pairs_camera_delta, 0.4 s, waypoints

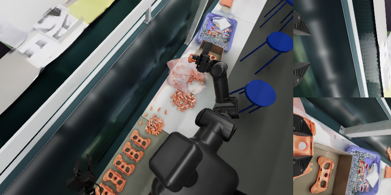R 400 -312 1050, 17 -44 88, 97 21 -8, 43. L -388 378 834, -46 -43 78, 82 -53 19, 59. Camera 1018, 0 -34 -94

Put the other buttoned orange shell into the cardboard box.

R: position x=+107 y=-42 z=+32 rotation rx=+0.3 ry=+4.5 rz=+12.8 grip=-15 | L: position x=+0 y=+0 z=+0 rotation rx=+0.1 ry=+0.0 rz=+0.1 grip=+1
